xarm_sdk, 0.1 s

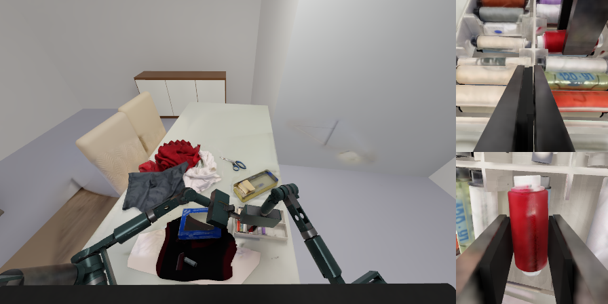R 422 -114 36, 2 22 -98, -4 -97 -22, 20. L 466 -51 52, -6 -79 -61, -100 8 0, 0. Base. Camera 104 0 780, 76 -1 -66, 0 -100 0
right.set_servo_cartesian([421.7, -113.6, 35.5, -167.3, -0.5, -2.4])
right.set_gripper_position(214)
left.set_servo_cartesian([465.7, -51.2, 52.4, 180.0, -52.3, -94.5])
left.set_gripper_position(0)
base.move(0.0, 0.0, 0.0)

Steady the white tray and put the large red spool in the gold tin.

right.set_servo_cartesian([419.6, -114.5, 35.7, -167.5, -0.1, -2.4])
right.set_gripper_position(157)
